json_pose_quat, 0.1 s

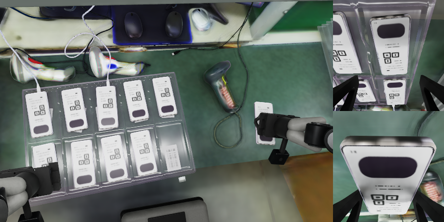R 492 -279 93, 34 -7 -94, 20 98 0, 62. L 434 396 93, 27 1 -96, -2 100 0, 79. Camera 400 165 772, 23 -18 -96, -15 -98 15
{"right": {"position": [0.492, -0.279, 0.093], "rotation": [0.175, 0.099, 0.979, -0.019], "gripper": 0.062}, "left": {"position": [0.434, 0.396, 0.093], "rotation": [0.136, -0.009, 0.991, 0.002], "gripper": 0.079}}

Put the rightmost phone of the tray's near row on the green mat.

{"right": {"position": [0.496, -0.317, 0.094], "rotation": [0.174, 0.116, 0.978, -0.022], "gripper": 0.021}, "left": {"position": [0.433, 0.394, 0.091], "rotation": [0.136, -0.008, 0.991, 0.001]}}
